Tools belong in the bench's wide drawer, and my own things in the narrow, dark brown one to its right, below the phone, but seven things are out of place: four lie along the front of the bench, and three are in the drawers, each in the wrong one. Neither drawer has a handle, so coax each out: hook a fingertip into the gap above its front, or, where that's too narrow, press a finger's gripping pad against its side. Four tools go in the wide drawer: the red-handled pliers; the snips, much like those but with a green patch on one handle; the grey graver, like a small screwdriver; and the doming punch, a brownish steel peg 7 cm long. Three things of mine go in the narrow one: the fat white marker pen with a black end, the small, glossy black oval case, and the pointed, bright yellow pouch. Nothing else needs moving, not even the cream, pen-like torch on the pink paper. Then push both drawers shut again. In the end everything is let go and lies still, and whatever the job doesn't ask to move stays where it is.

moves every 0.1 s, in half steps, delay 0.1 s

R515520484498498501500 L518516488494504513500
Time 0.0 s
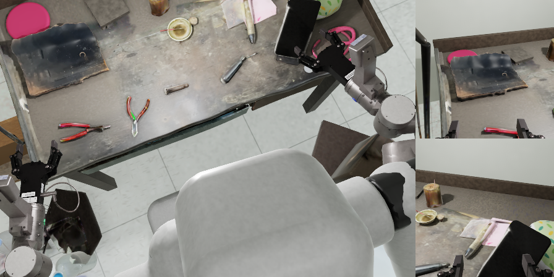C578 R563720359443527578580498560070e605699226 L406723295489526596599497512071e466698168

R532542470493494502500 L536530477488508528500
R559578446487492502500 L567556461481514545500
R574596432484488504500 L587572450475518557500
R585610422482488503500 L600582441472520561500
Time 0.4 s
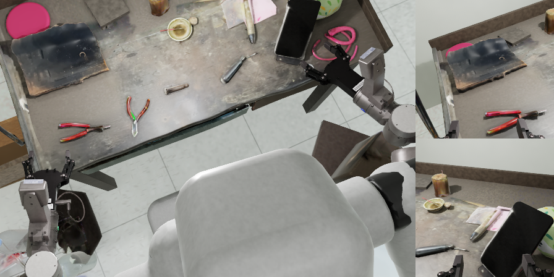C578 R569729351437528572576503565070e607696224 L414731290488533594597526504071e470693163

R586610425482488503500 L600578441472520561500
R576614437482488503500 L599578443472518561500
R568618453482488503500 L599576445475518559500
R543624487484490504500 L577590464473518559500e503482490
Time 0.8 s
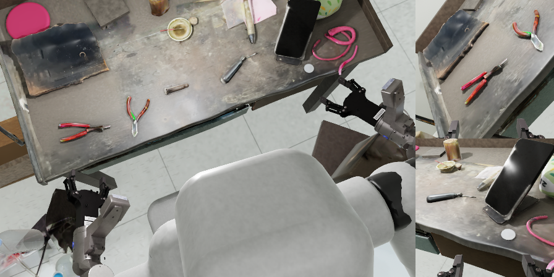C578 R584751337429534562569513571070e612694226 L432746279481543588572567483071e478682157

R527630516486490504500 L553604482471518558500e478518504
R501592542493492504500 L522610517475520559500
R489556559495496503500e508524588 L500614537478518556500
R477524566e509514571 L483584553485512537500
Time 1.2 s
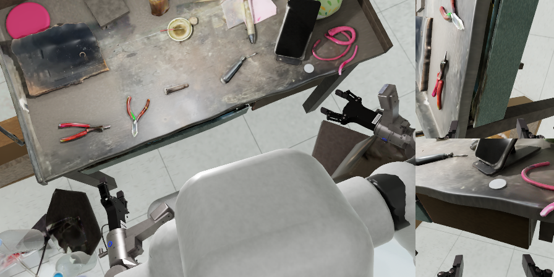C578 R589773339425537555564521574070e614701242 L439767277471550582533585460071e477686159

R477514566 L480556561492506521500e465564550
R475504559 L479528559497502510500e467550543
R476502554 L483520551
R483500539 L487512538
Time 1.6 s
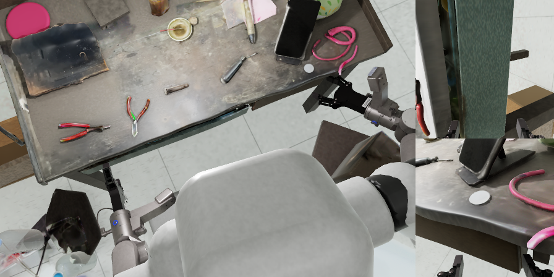C578 R584776351424537554563521574070e614704253 L435778287467550580519586453071e472698168

R488498528 L490510526
R494500513 L497506512
R498500506e507496506 L501502504
Re509494505
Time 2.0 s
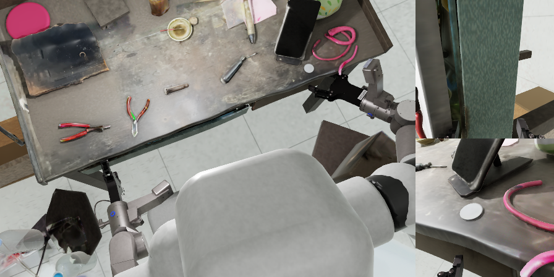C578 R582776355424536554563521574070e613705257 L433779291467550580518587454071e470701172

hold
R501504498
hold
hold
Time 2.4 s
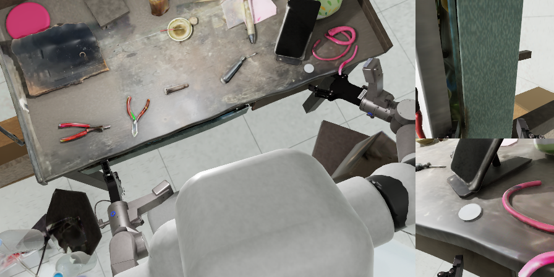C578 R582776356424537554563521574070e614704257 L434779291467550580519587453071e470701172

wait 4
R488500497 L500510500
R479498492 L500520500
R471502485 L500522500
R468502480 L500522500
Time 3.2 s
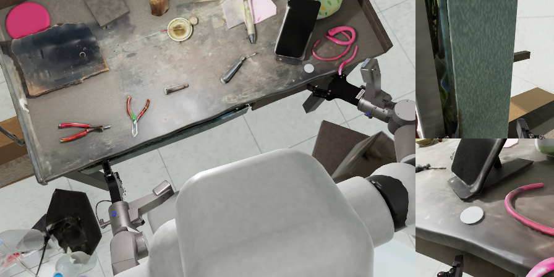C578 R581776356425537555565520574070e614704256 L434781291467550580519587454071e470702173

R473502478 L503518490
R476502474499494504500 L507514481e490494493
R478502467497492503500 L514514466495502496500e489484480
R482502460497492503500 L520514452493504496500
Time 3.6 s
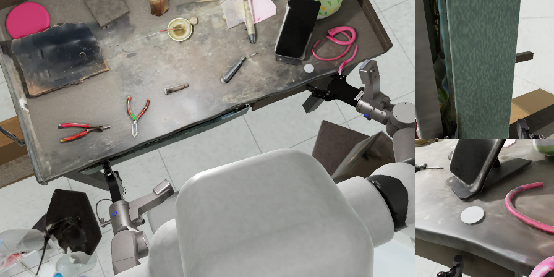C578 R581776355427537557567519572071e614704253 L434782292467548581518588455071e469702173

R488502449495492503500 L525512434487510488500
R490502441493492502500 L530510423480514482500
R492502433490492499500 L532510416477518479500
R495502430488492499500 L534510410475518478500
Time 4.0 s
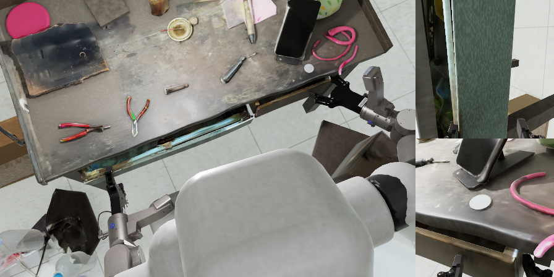C578 R583775349427539556567520572071e616702249 L438781282477556580523583448071e466695165

R497500422484492498500 L534510404478516481500
R501500417482492499500 L535510398484514485500
R501500415482492499500 L537512394487510488500
R501502415480492496500 L537512394487508488500
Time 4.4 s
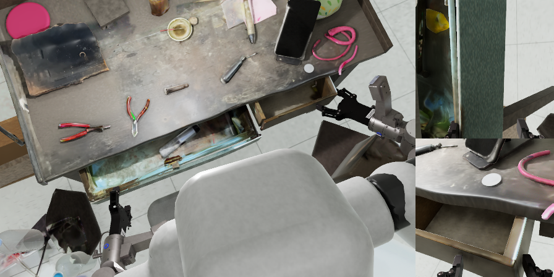C578 R588775339429547553568524570071e619696241 L445780267493565576526574439071e460684157

R502502413478492496500 L537512392487508488500
R502502413478494498500 L537512392486510490500
R502502411480494498500 L537512392486510490500
R502502411480494498500 L537512394489508488500
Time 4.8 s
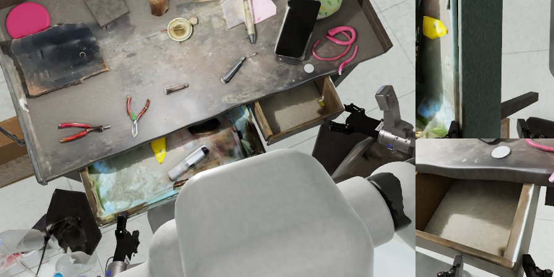C578 R592775327431556547569529567071e623689233 L451780250502568573528570434071e458672151

R504500412478494498500 L533510405490506491500
R504500414478494498500 L529510415489504495500e487458488
R502500421484494499500 L519510435490504497500
R499502429487494502500 L514510450494502500500
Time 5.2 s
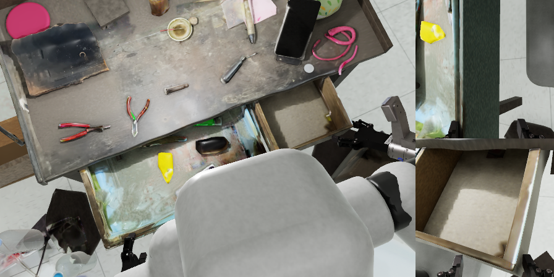C578 R597774315434563540570533564071e625682227 L457779237509570571529567431071e457664148

R494502442491496504500 L507510469
R490502454493496504500 L505510476494500500500
R503500476495496505500 L500494485494500500500
R517498492495494505500 L499478487
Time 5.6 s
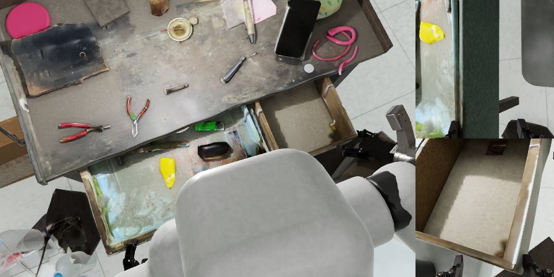C578 R600774309434565538570534563071e625679225 L458779234509570571529566431071e456662148

R513500498495496503500 L498480491
R507500504 L499490498
hold
hold
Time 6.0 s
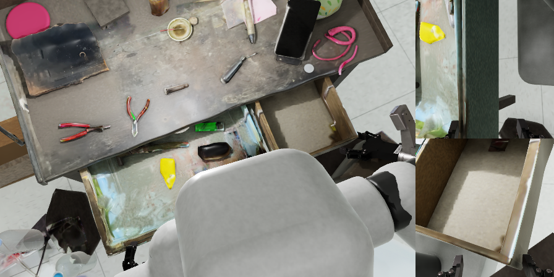C578 R601774308432565535568537563071e626679226 L458777232509572569529564429071e456658147

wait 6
L496482505
L492462512
L481432538
L471414558
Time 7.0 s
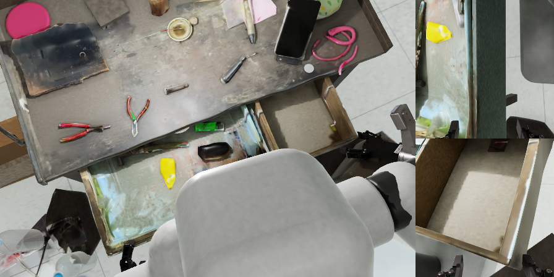C578 R601774308432565535568537563071e626679226 L457772234509572568529564429071e455655147

L457420585498502499500
L449440600e495526503
L441454618496506501495e488570511
L435460627494506500495
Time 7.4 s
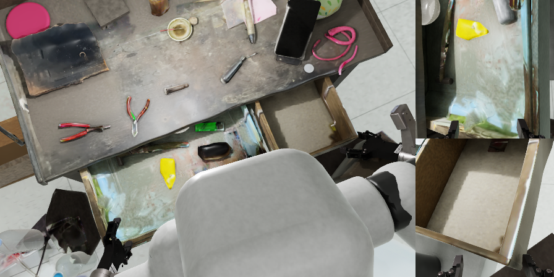C578 R601774308432565535568537563071e626679226 L449759249511576564529560425070e450655148

L431460632490508499494
L434462631485510500500
L433460633482514499500
L434464631476516497500
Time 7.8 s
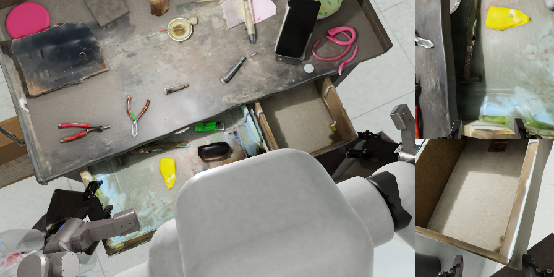C578 R601774308432565535568537563071e626679226 L437754272517583553527548416064e434672159

L429464632467518499500
L427464631463520498500
L422462634454522495500e409536738
L414456648446524493500e393452779
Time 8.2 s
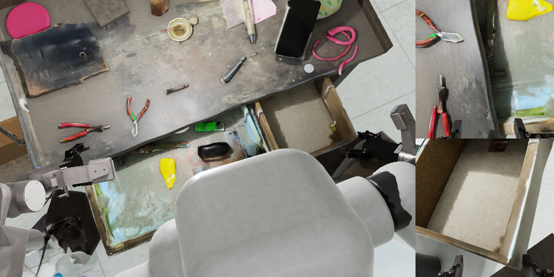C578 R601774308432565535568537563071e626679226 L428751291525591533519529406064e411681186

L421452640450524494500e400396771
L414448625449522498500e413356762
L406448596459516505500e434362710
L401448571468508512500e451378657
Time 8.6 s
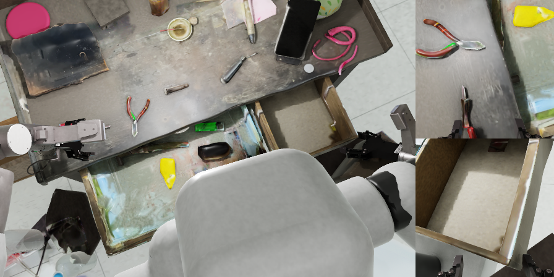C578 R601774308432565535568537563071e626679226 L428750304536592514510511401064e401679212

L402452551479502515500e468400605
L424462532488500513500e483432560
L464480517498500508500
hold
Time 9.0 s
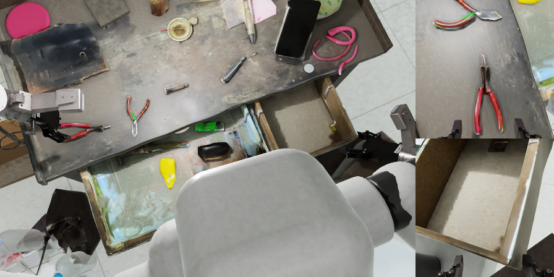C578 R601774308432565535568537563071e626679226 L416744312531595502508500400064e396666229

hold
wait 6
L504516501500498500500
L508530500
L512556495498496499500
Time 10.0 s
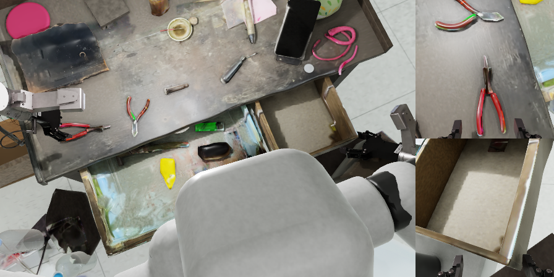C578 R601774308432565535568537563071e626679226 L416745313531595503507501400064e396666230

L512574495e505510512
L509572492e504506514
L502556492498498501500
L499534498
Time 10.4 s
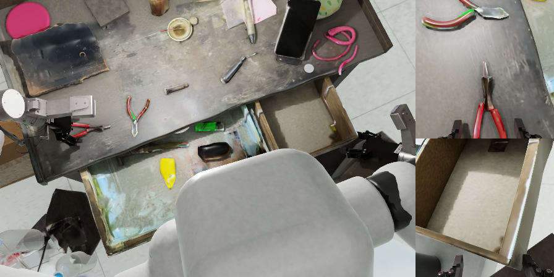C578 R601774308432565535568537563071e626679226 L418758313531595503509501400064e397668232

L499524496
L499512496498500499460
L499506498500500500460e499492504
L499504496500500500469e498492501
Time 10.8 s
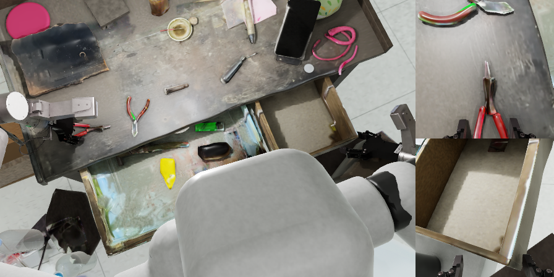C578 R601774308432565535568537563071e626679226 L418761313531595504510500401046e398669233

L497502497499500502482
L499502498499500502482
L499502498500500500482
L499478498
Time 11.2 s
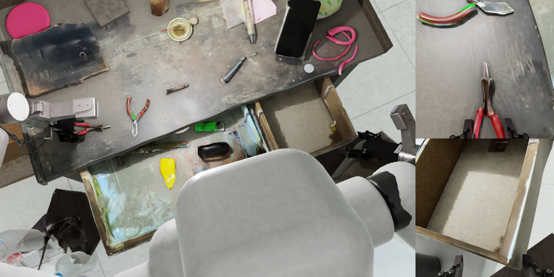C578 R601774308432565535568537563071e626679226 L419761313531595504510501401040e398668233

L499456498
L501440504
L502438509
L500460506
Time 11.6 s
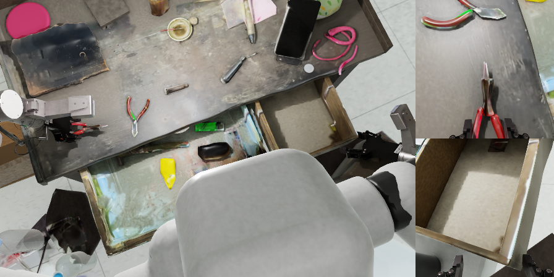C578 R601774308432565535568537563071e626679226 L418754311531595503510500401040e396666231

L500482506e497484503
L501496502e498488506
hold
hold
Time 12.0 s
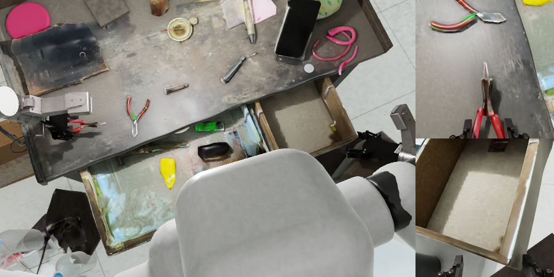C578 R601774308432565535568537563071e626679226 L418751312531595503510500401040e396663230

L501498502
hold
L516500488500488500490
L529502471500474500490
L557508437498454499490
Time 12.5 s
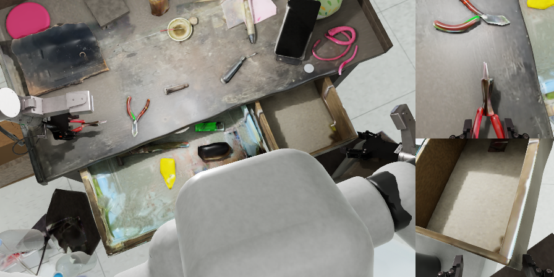C578 R601774308432565535568537563071e626679226 L420750311530595506517501401040e395662227

L576512418498436499490
L591516401498430499490
L592516397496430499490
L592526395497432497490
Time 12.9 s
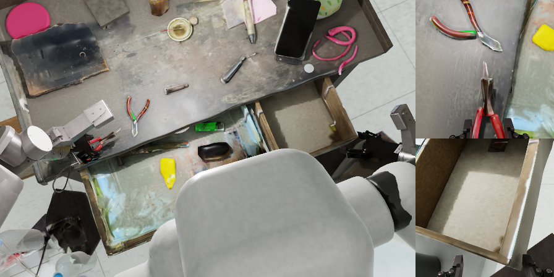C578 R601774308432565535568537563071e626679226 L433752297524595521562502421040e394661211

L591534399498432499490
L587560398496428499490
L593582387494422498490e529574473
L588610388492426498490e539598480
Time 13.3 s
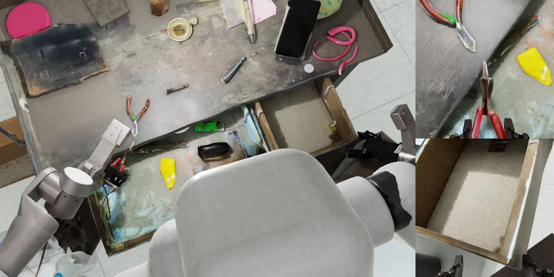C578 R601774308432565535568537563071e626679226 L447758285515594531588502452040e397665203

L582632388490432497490e551612483
L561624411488456497490e545594488
L537596444488486497490
L505550491
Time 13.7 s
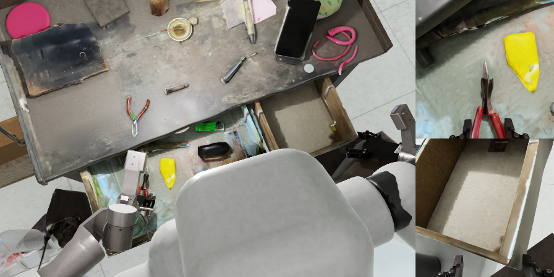C578 R601774308432565535568537563071e626679226 L458779270505595531599500485040e403680201

L504530493
L503512497500500500514
L503506497500500500514
L503504497500500500511
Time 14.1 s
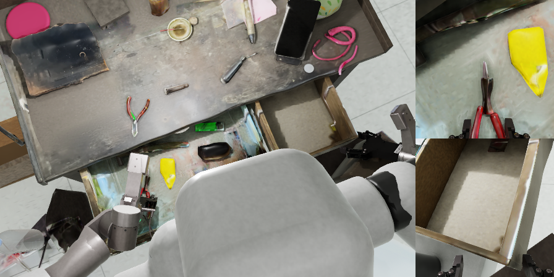C578 R601774308432565535568537563071e626679226 L458783270504595531599501486046e405683201

L504504495
L501502496
L501502496
hold
hold
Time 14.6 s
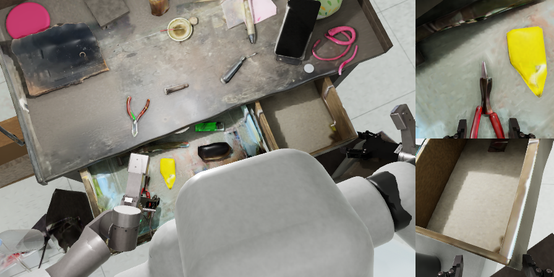C578 R601774308432565535568537563071e626679226 L459784270504595531599500486052e405683201

hold
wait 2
L499480504
L497458510
L490428543498502499500
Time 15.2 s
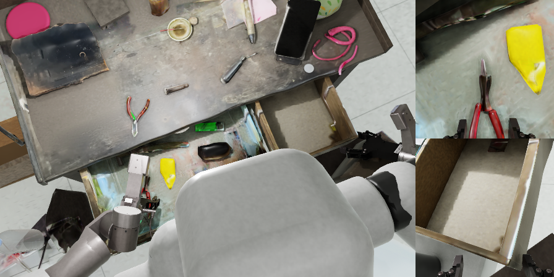C578 R601774308432565535568537563071e626679226 L459782269504595530599500486052e405683202

L481410574
L473402609501504502500
L470406618499506502500
L470416633499508502494
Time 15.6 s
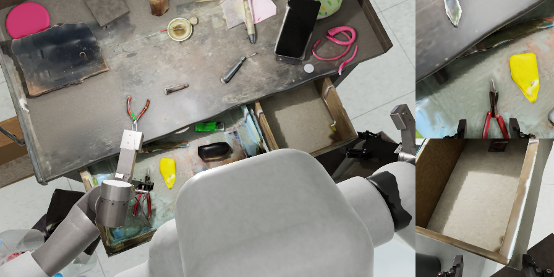C578 R601774308432565535568537563071e626679226 L456766281505597525599499483052e403682208

L467426638499506504494
L478430635495508505490
L488430630491512504493
L502438594491512504494e496448622
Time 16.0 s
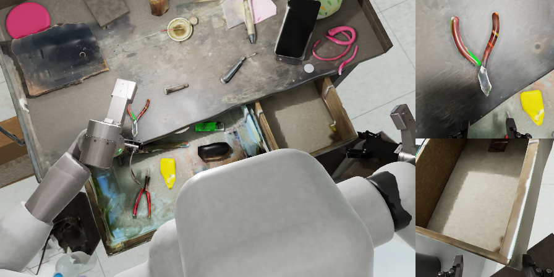C578 R601774308432565535568537563071e626679226 L452753304505598518597499477044e404684227

L506446560492510506500
L502470528496508505500
L498486516e496480515
L498498501
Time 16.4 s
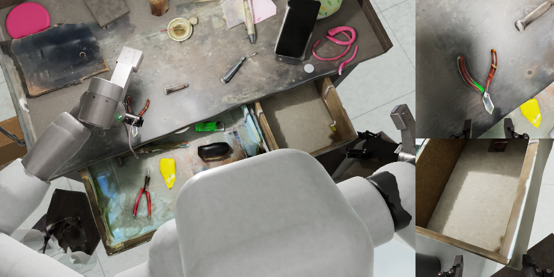C578 R601774308432565535568537563071e626679226 L453745315504599513596500471040e404677243

L498496501
L498496501
hold
hold
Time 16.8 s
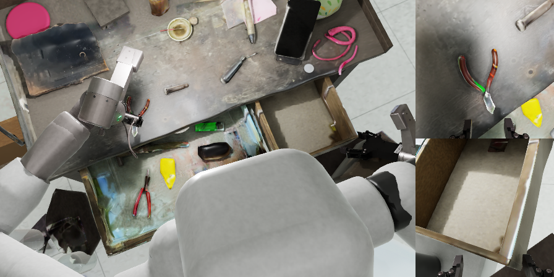C578 R601774308432565535568537563071e626679226 L453745315504599513596500471040e404676244

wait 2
L503520505
L505540510
L509568507
L507584504
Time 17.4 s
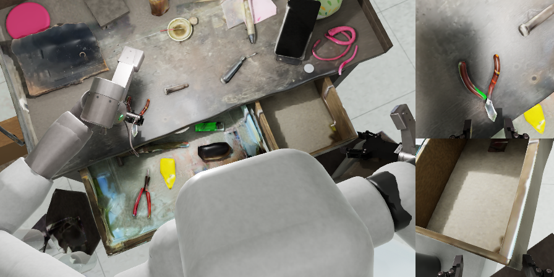C578 R601774308432565535568537563071e626679226 L453750317503599514596501471040e406678244

L505574495
L505552491e501500504
L504528495e493480510
L494512500
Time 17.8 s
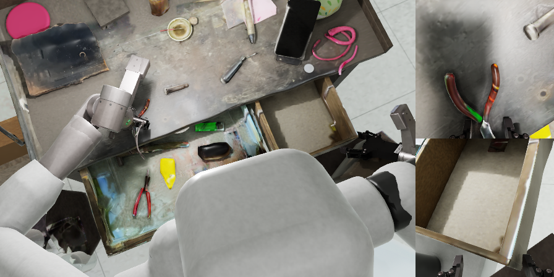C578 R601774308432565535568537563071e626679226 L455762317505599513596499471040e408682244

L493504502502500501461
L496504499500500500461
L499502498500500500473e497492503
L501502498500500500488e498492506
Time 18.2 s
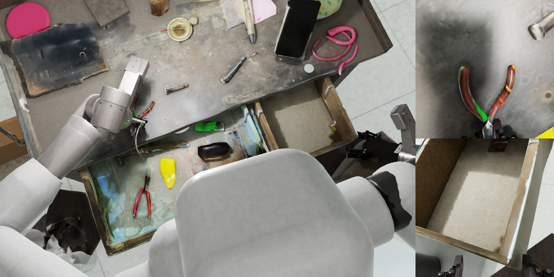C578 R601774308432565535568537563071e626679226 L454763317504599514596500471013e407680245

L500502500500500500488
L500500500500500500488
L500478500
L500454500
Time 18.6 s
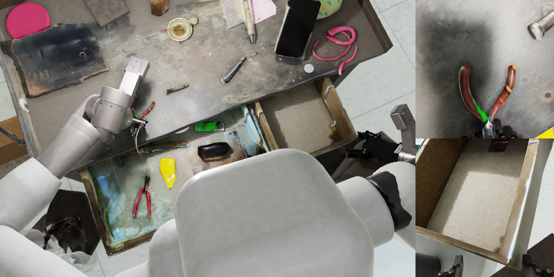C578 R601774308432565535568537563071e626679226 L454763316505599513596499471013e407679245

L498438506
L498436508e480438517
L496460505e485450516
L492484506
